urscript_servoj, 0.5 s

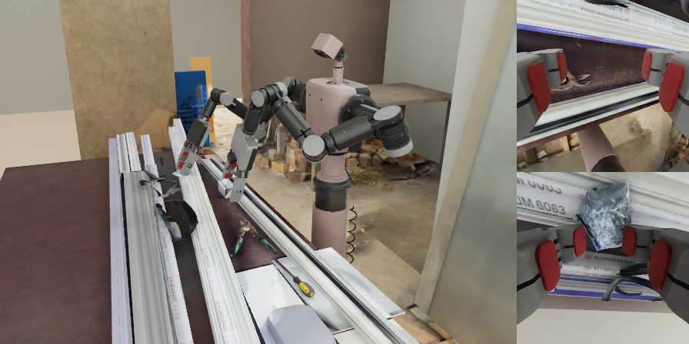R joints -60 67 -101 103 26 -98 9, 559 -522 72, 47 5 -88, -10 99 0, 49. L joints -154 -105 128 -75 -44 105 -60, 479 75 193, 13 -41 -90, -6 -91 40, 106. Camera 946 1678 866, -32 -88 -34, -94 34 0
servoj([-1.0505, 1.1685, -1.7673, 1.7890, 0.4517, -1.7081, 0.1561]) # right
rq_move(138) # right
servoj([-2.6862, -1.8295, 2.2404, -1.3174, -0.7753, 1.8324, -1.0542]) # left
rq_move(0) # left

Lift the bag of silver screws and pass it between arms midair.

servoj([-1.0455, 1.2002, -1.7441, 1.7661, 0.3336, -1.7302, 0.2668]) # right
servoj([-2.6849, -1.8254, 2.2396, -1.3194, -0.7757, 1.8354, -1.0537]) # left
rq_move(1) # left
